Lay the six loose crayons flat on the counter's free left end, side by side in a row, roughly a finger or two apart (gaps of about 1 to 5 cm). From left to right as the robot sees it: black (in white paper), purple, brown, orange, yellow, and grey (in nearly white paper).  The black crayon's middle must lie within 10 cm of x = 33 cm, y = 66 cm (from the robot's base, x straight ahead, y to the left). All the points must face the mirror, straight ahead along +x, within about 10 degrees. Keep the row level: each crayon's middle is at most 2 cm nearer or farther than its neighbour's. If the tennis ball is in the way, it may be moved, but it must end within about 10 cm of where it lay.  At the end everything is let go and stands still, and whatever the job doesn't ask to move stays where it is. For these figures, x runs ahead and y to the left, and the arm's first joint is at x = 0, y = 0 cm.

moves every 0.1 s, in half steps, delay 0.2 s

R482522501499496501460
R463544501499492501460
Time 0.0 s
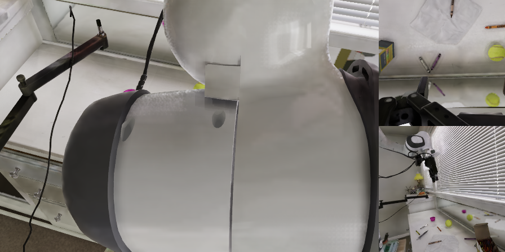C553 R534612401515598509407511536088e507550276

R446564503497488503460
R437574506497486503460
R435576506497486503467
R436576507498486504478
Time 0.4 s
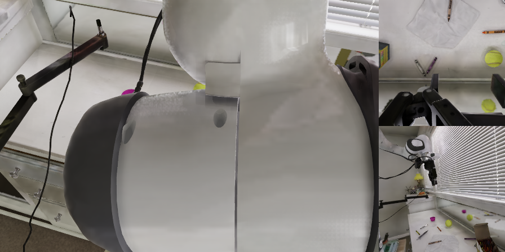C553 R530618401515599508406511532060e508550276

R436576507498486504487
R437574506500488506500
R436574504500488506500
R436574504498488504500
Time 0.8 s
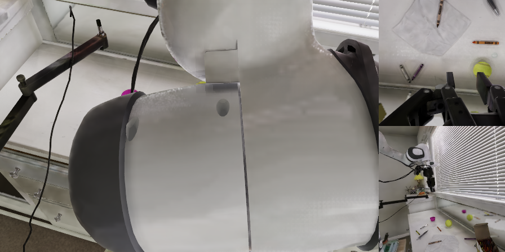C553 R520630402513599507404511524033e508549278

R435574506498486504500
R435574506498488504500
R433576507498488507500
R436576507498488507500
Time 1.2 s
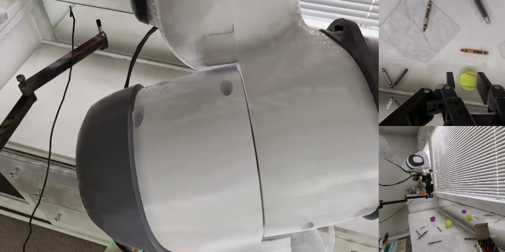C553 R511641402512599506402511517033e509548281

R435576508498488507500
R433576507497488506500
R433576507497488506500
R433576507497488506500
